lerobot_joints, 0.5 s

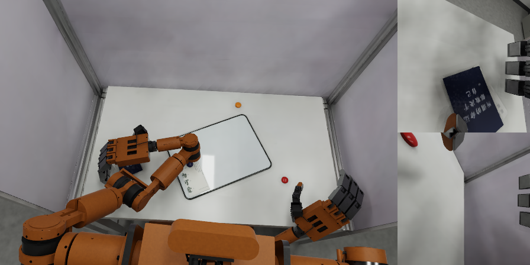R joints 91 -75 -139 -78 -116 112 130, 334 -428 94, 77 0 -63, -1 100 -1, 114, tips -129 -30 147, -226 -162 111, -204 -195 108, -176 -221 95. L joints -122 -112 -70 39 -101 133 -95, 386 340 47, -9 -19 -98, -88 48 -1, 98, tips -132 46 139, -190 156 121, -166 187 119, -138 211 108. Camera 1 30 1214, 42 2 -91, 10 -99 2
{"right_j1.pos": 91.0, "right_j2.pos": -75.0, "right_j3.pos": -139.0, "right_j4.pos": -78.3, "right_j5.pos": -115.7, "right_j6.pos": 112.0, "right_j7.pos": 129.6, "right_grip.pos": 100, "right_thumb_x.pos": -129.0, "right_thumb_y.pos": -29.9, "right_thumb_z.pos": 147.4, "right_index_x.pos": -225.9, "right_index_y.pos": -161.9, "right_index_z.pos": 111.3, "right_middle_x.pos": -203.8, "right_middle_y.pos": -194.9, "right_middle_z.pos": 108.0, "right_ring_x.pos": -176.1, "right_ring_y.pos": -221.0, "right_ring_z.pos": 95.1, "left_j1.pos": -122.1, "left_j2.pos": -112.3, "left_j3.pos": -69.6, "left_j4.pos": 39.3, "left_j5.pos": -100.8, "left_j6.pos": 132.7, "left_j7.pos": -95.0, "left_grip.pos": 81, "left_thumb_x.pos": -132.5, "left_thumb_y.pos": 45.7, "left_thumb_z.pos": 139.0, "left_index_x.pos": -189.6, "left_index_y.pos": 156.3, "left_index_z.pos": 121.2, "left_middle_x.pos": -166.5, "left_middle_y.pos": 187.2, "left_middle_z.pos": 119.3, "left_ring_x.pos": -138.2, "left_ring_y.pos": 211.3, "left_ring_z.pos": 108.1}

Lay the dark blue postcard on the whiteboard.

{"right_j1.pos": 91.0, "right_j2.pos": -75.0, "right_j3.pos": -139.0, "right_j4.pos": -78.3, "right_j5.pos": -115.7, "right_j6.pos": 112.0, "right_j7.pos": 129.6, "right_grip.pos": 100, "right_thumb_x.pos": -129.0, "right_thumb_y.pos": -29.9, "right_thumb_z.pos": 147.4, "right_index_x.pos": -225.2, "right_index_y.pos": -161.6, "right_index_z.pos": 111.9, "right_middle_x.pos": -203.8, "right_middle_y.pos": -194.9, "right_middle_z.pos": 108.0, "right_ring_x.pos": -175.9, "right_ring_y.pos": -220.9, "right_ring_z.pos": 95.3, "left_j1.pos": -121.3, "left_j2.pos": -112.1, "left_j3.pos": -69.9, "left_j4.pos": 40.1, "left_j5.pos": -101.5, "left_j6.pos": 132.0, "left_j7.pos": -96.0, "left_grip.pos": 81, "left_thumb_x.pos": -132.4, "left_thumb_y.pos": 45.6, "left_thumb_z.pos": 139.0, "left_index_x.pos": -189.1, "left_index_y.pos": 155.9, "left_index_z.pos": 121.4, "left_middle_x.pos": -166.3, "left_middle_y.pos": 187.1, "left_middle_z.pos": 119.4, "left_ring_x.pos": -139.0, "left_ring_y.pos": 212.0, "left_ring_z.pos": 107.6}
